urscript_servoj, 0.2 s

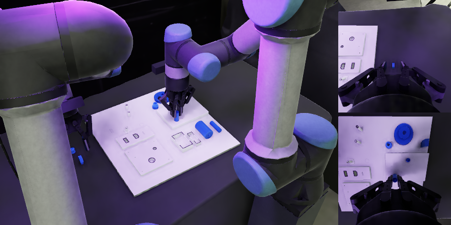R joints -187 -84 133 -139 -90 0, 417 -168 59, 0 0 -100, -13 -99 0, 14. L joints -202 -64 102 -101 -97 166, 474 168 57, -47 6 -88, 12 99 0, 43. Camera -272 427 835, 59 -48 -65, -63 -77 0
servoj([-3.2650, -1.4583, 2.3203, -2.4319, -1.5681, -0.0007]) # right
rq_move(212) # right
servoj([-3.5313, -1.1178, 1.7889, -1.7617, -1.6924, 2.9043]) # left
rq_move(126) # left

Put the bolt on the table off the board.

servoj([-3.2650, -1.4758, 2.3139, -2.4098, -1.5681, -0.0007]) # right
rq_move(255) # right
